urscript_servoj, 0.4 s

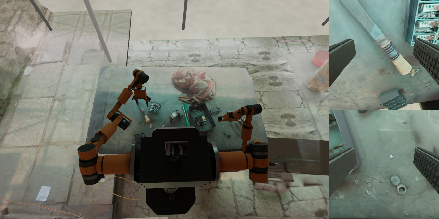R joints 121 -66 -83 -117 30 134 8, 365 -399 96, 24 2 -97, 0 -100 -2, 72. L joints -135 -97 128 -69 -30 116 -30, 525 202 81, -17 -1 -99, -22 -98 5, 73. Camera -156 39 1322, 46 0 -89, -3 -100 -1
servoj([2.1033, -1.1596, -1.4490, -2.0497, 0.5267, 2.3405, 0.1409]) # right
rq_move(1) # right
servoj([-2.3531, -1.7016, 2.2258, -1.2102, -0.5181, 2.0212, -0.5300]) # left
rq_move(0) # left

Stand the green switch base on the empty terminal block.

rq_move(3) # right
servoj([-2.4980, -1.8018, 2.3927, -0.8671, -0.6405, 1.8454, -0.6052]) # left
